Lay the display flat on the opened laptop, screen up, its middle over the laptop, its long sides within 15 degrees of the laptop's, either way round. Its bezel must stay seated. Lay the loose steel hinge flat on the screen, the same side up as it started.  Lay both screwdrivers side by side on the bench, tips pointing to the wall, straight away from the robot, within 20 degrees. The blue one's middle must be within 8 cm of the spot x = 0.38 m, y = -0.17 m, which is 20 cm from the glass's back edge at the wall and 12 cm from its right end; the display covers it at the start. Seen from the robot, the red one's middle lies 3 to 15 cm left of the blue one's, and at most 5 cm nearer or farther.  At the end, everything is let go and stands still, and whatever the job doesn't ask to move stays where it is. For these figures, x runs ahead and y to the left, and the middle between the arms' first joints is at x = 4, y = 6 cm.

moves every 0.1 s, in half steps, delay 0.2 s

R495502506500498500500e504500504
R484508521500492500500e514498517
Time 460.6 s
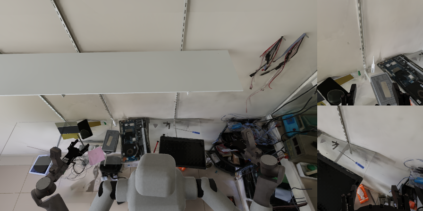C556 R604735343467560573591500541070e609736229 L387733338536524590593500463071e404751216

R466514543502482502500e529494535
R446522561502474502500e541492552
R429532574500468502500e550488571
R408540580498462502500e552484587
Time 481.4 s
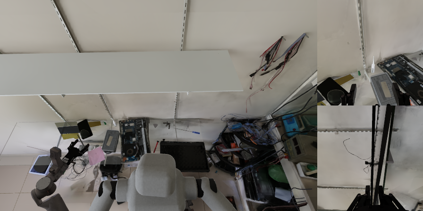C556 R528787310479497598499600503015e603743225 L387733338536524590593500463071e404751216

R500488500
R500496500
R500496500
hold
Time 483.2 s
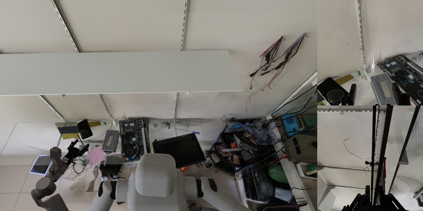C556 R524784313453488587496599511015e614741239 L387733338536524590593500463071e404751216

R483494529508464497490
R490494519504478498490
R492492519504480498490
R486490521502474500490
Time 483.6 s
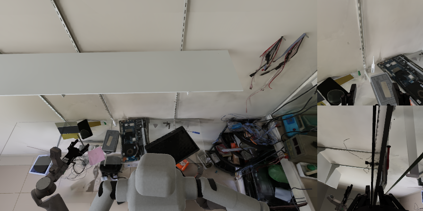C556 R521784317432485572494599515015e622739253 L387733338536524590593500463071e404751216

R488490521504478498490
R486484523502474498490
R480480526500466498490
R481478530502470496490
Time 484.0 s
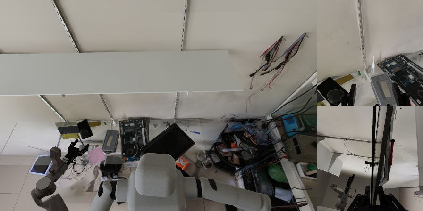C556 R518783320420485559492599514015e624736261 L387733338536524590593500463071e404751216

R485482531502480496490
R485484529500482496490
R488484525500484498490
R488484525500486498490
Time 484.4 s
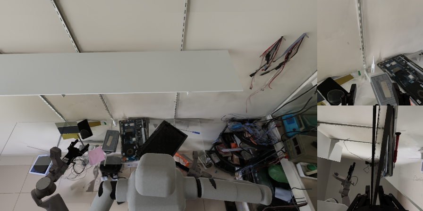C556 R514780324410488542492599511015e626733269 L387733338536524590593500463071e404751216

R487488529498488496490
R487486533498488496490
R485484533498488496490
R489486529498492498490
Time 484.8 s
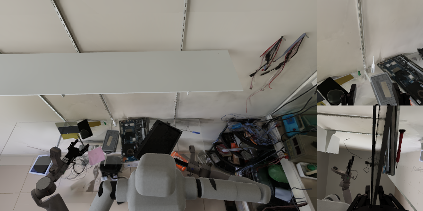C556 R511778327405491530493599508015e626734270 L387733338536524590593500463071e404751216

R487486529500492498490
R483490527498490498490
R481486528498488500490
R479486528498488500490
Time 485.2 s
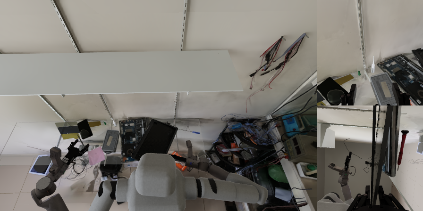C556 R508777330403495522496600506015e625739270 L387733338536524590593500463071e404751216

R479486530498490502490
R477486528498490502490
R476486526498488502490
R476482524500488502490
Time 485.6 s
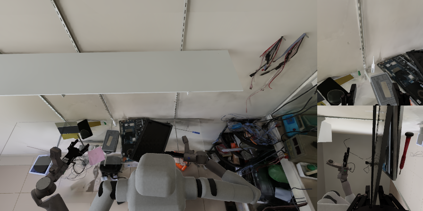C556 R504776334401498512498600503015e622750271 L387733338536524590593500463071e404751216

R476482526500488502490
R476484524498488502490
R480486520498492502490
R480484518500492502490
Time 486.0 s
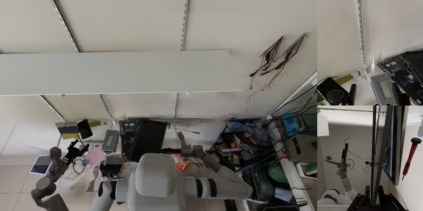C556 R498775338400500501500600502015e616760277 L387733338536524590593500463071e404751216

R476484518498488502490
R474482520498486502490
R474482522500488502490
R474482522500488502490
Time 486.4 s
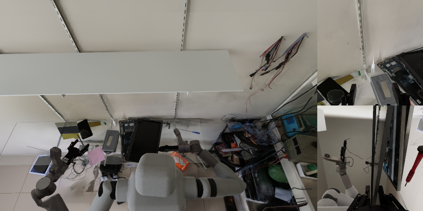C556 R494775340400502493502600501015e612765284 L387733338536524590593500463071e404751216

R476482516500488502490e485498555
R474484516500488502490e487490557
R476486518498488500490
R474486520498486498490
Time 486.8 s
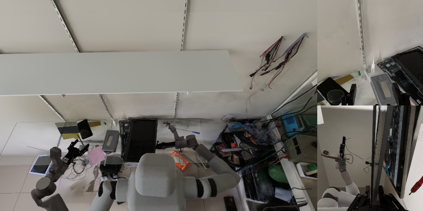C556 R490773343401503485502600502015e607767294 L387733338536524590593500463071e404751216

R472484518498486498490
R470484517498486500490e480480562
R477484514500490500490e489474553
R479490514500490498490
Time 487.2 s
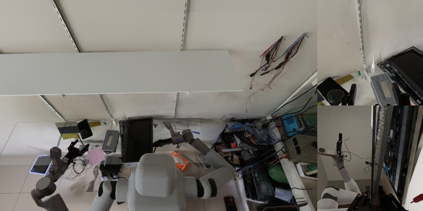C556 R485773346403506475506600501015e603767304 L387733338536524590593500463071e404751216

R476494516498488498490
R475496514498488498490e475476554
R483500510498494500490e489474537
R493510507
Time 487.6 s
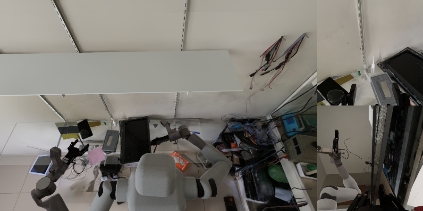C556 R481774348405509469509600502015e600764312 L387733338536524590593500463071e404751216

R498516504
R498518500
R498504500498500502514e505482513
R496490502498500502512e508470519
